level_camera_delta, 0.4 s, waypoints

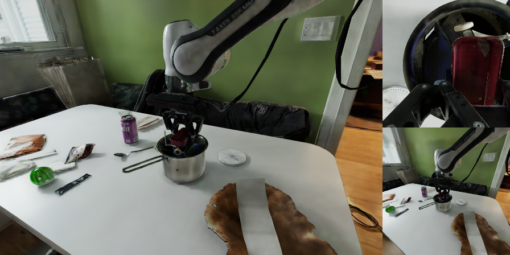R -34 316 568, 0 100 0, -91 0 41, 48. Camera 434, -1 43 90, 100 3 0

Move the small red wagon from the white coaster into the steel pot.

R502499500500500500468
